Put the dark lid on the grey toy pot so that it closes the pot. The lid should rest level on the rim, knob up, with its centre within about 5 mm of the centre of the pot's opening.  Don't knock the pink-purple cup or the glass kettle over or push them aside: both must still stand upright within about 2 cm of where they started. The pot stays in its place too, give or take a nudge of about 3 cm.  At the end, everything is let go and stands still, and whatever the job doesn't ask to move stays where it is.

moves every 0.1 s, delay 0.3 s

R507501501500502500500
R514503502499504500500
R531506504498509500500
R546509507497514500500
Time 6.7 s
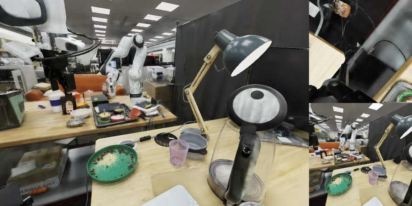C517 R413535368485597519415477547089e389431248

R566512512496519499500
R580514516495523499500
R590517520494527499500
R596519522493529499500
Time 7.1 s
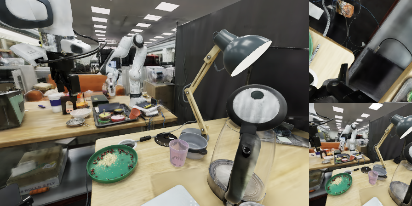C517 R420537367486597519419478555089e391431251

R598520523492531499500
R599521524492533499500
R599521525492534499500
R600521525492534499500
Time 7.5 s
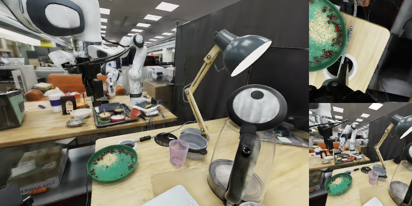C517 R442541369491598517434481572089e396430261

R600521524492534500500
R600521523492533500500
R598520521492531500500
R596519520491529501500
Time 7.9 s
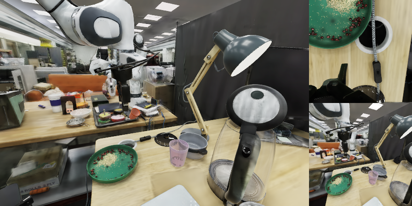C517 R473547374497599512466488593089e410433279

R585517518492525501500
R576515517493522501500
R560511515494516500500
R548508512495512500500
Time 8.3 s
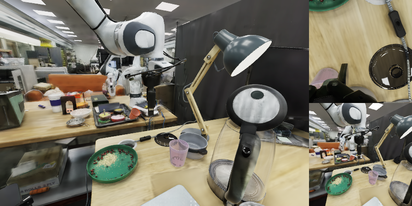C517 R500553378500600506497494600089e425441293

R531503509496507500500
R519499506497504500500
R510497503497502500500
R506496501497502500500
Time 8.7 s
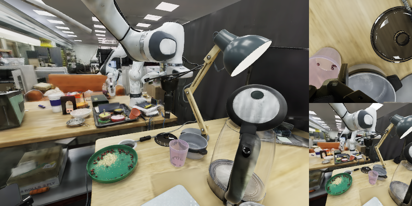C517 R517558381500600503513497599089e434450301

R505496499497502500500
R504496499
R504497499
R503499500
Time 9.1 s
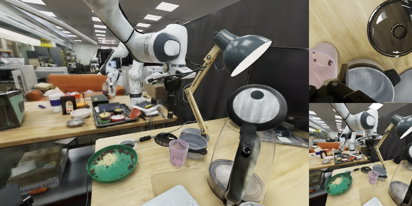C517 R520558382500600502514498599089e436453303

hold
hold
hold
hold
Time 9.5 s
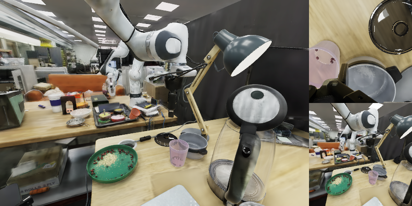C517 R521557382500600500516500599089e437453304

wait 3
R498506503
R497513507
R494529516
R493544525
R495555531
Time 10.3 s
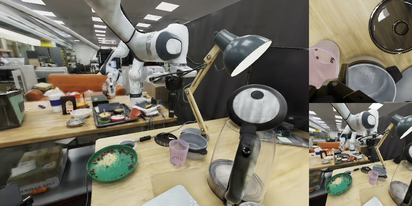C517 R521558382500600499516501599089e437454305

R497562535
R499560531503500499500
R501556526503500499500
R503546520504500499500
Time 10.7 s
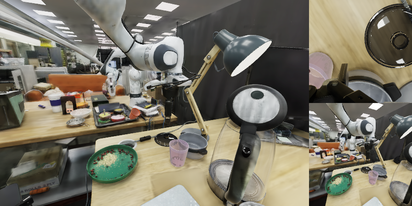C517 R517569387499600497515503599089e439459309

R504537516504501499500
R504527513504501500500
R503519511504501500500
R502511511505501500500
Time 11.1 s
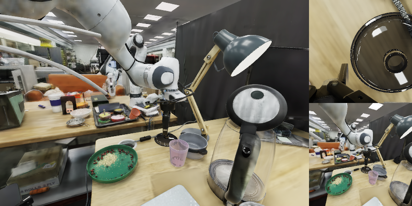C517 R516586391500600496515504599089e442468315

R502506510505501500500
R501503510505501500500
R500501509505501500500
R500502509505501500500
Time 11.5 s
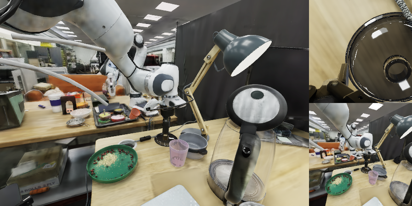C517 R517591392500600496514504599089e443472317

R500502508505501500500
R499502506504501500500
R499502502
hold
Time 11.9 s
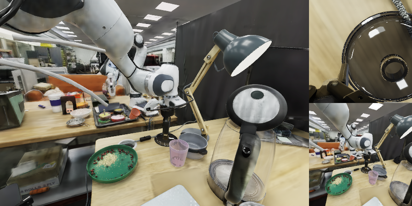C517 R517591393500600497515503599089e443472317

R499501498
R499500497
R499499498
R498499498
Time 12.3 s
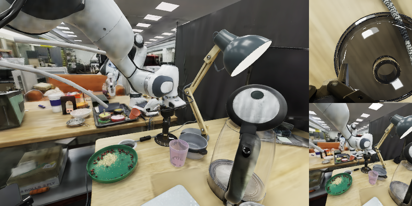C517 R517592395501600500516500599089e443473318

R498498499
R498498499
R499497499
R499497499
R499497499
R499498499499500501460
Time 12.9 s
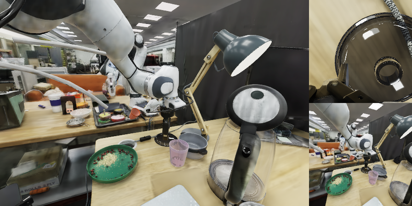C517 R517593395500600500516500599089e444473317

R499498499499500501460
R499499498499500501460
R499499498499500501460
R499499498499500501460
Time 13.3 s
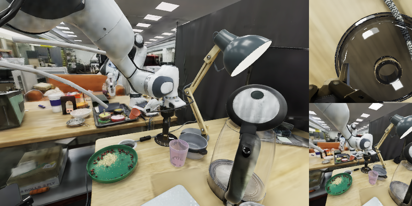C517 R517592395501600500516499599082e444472317

R499499498499500501460
R499499498499500501460
R499500499499500500461
R500500499500500500470
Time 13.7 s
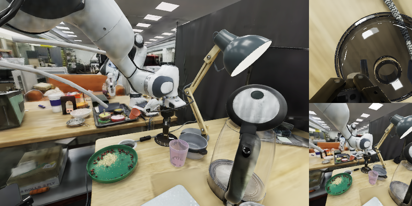C517 R517592395500600500516500599044e444472317

R501500500500500500471
R501500500500500500471
R501500500500500500472
hold
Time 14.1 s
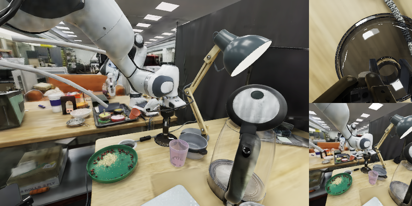C517 R517592394500600500516500599029e443472317

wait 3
R499497499
R498495497
R495490494
R493485491
R490478488
R488473486
R488465487
R488459489
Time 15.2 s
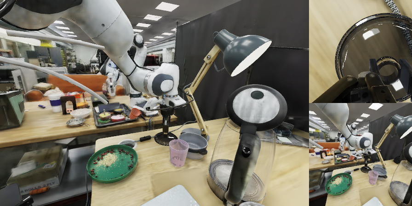C517 R517589394500600500516500599029e443470316

R495455493
R502454495
R515462490
R527471486
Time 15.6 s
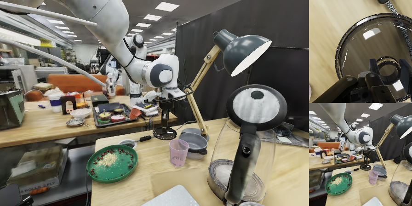C517 R515581392499600501516500599029e440464313

R539482478
R547490473
R552498470
R554503471
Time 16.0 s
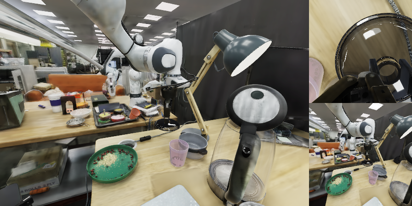C517 R517568389499600500516500599029e438459309

R551510477
R548515483
R539517492
R533517498
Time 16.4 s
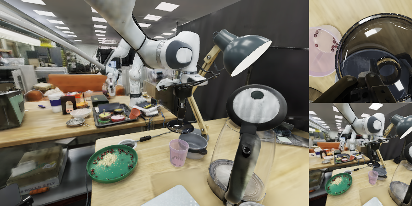C517 R532564377499600500516500599029e443459306

R523514504
R516510507
R511507508
R509505508
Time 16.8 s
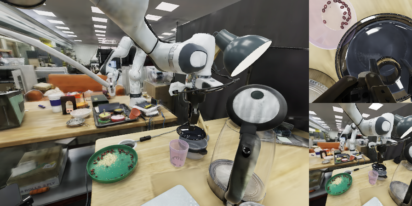C517 R541567371499600500516500599029e448463305

R508504506
R506502504
R503501502
hold
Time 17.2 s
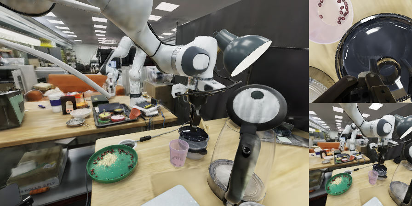C517 R543568372499600500515500599029e450466306

hold
R499499500
R498499500
R498499500
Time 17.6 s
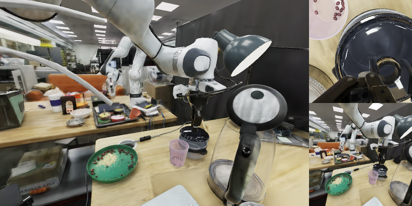C517 R545569373500600500515500599029e451468307

R498499499
hold
hold
hold
hold
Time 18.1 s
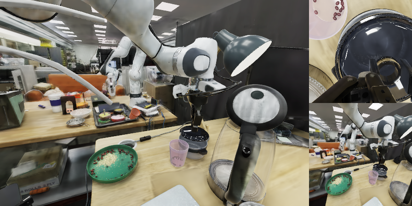C517 R545569373500600500515500599029e451468307

hold
R498505499
R498510499
R498510499
R499513500
R500514501
R501514501
R502514502
R503515503
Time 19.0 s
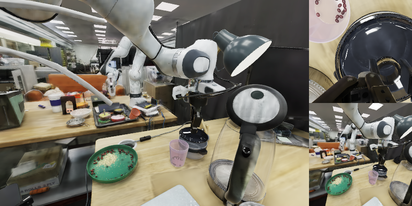C517 R544571372499600499515501599029e451468307

R503515503
R503516503
R503518502
R503518502
R502518502
R502517502
R502517502
R502517502
R502517502
R501516502
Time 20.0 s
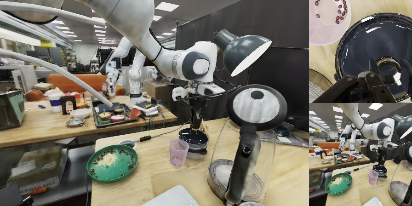C517 R544572372499600499515501599029e451469307

R500511502
R502500503
R502496502
R502496501
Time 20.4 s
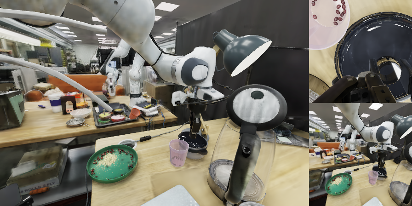C517 R544577372499600499516501599029e451470308

R502496501
R501496501
R501496501
R501496501
R501496501
R500496501
R500497501
